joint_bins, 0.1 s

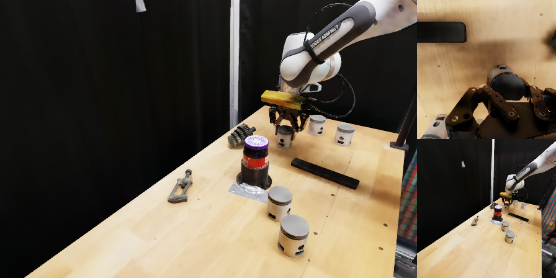R joints -7 46 -12 -88 13 133 70, 677 -195 40, 0 0 -100, 100 -7 0, 58. Camera 412 612 475, 53 -69 -48, -80 -60 -3

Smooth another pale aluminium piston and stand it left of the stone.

128 127 128 127 128 128 128 50
